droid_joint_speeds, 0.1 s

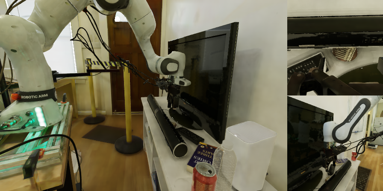R joints -10 47 10 -99 -11 142 24, 644 0 114, -6 2 -100, 31 95 0, 88. Camera 167 -666 433, 39 88 -27, 92 -40 0

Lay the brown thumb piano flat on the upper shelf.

[0.01, 0.10, -0.01, 0.08, -0.02, 0.02, 0.00, 0.00]
